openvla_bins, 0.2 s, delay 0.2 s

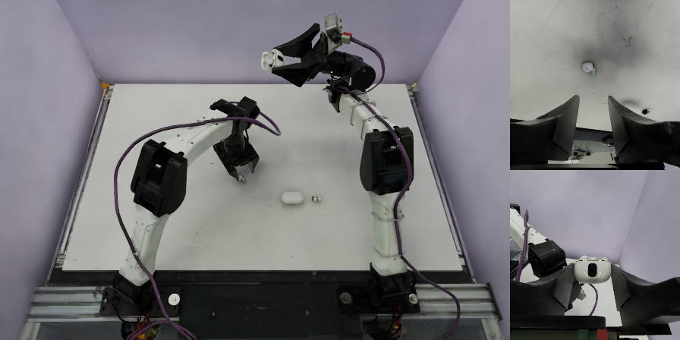R 55 -263 818, -94 -14 -30, 2 -93 37, 54. L -36 5 1031, 2 45 89, 87 -45 20, 43. Camera 949, -1 -52 -86

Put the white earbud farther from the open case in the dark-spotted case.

128 128 129 128 128 128 37 128 128 127 128 128 128 128
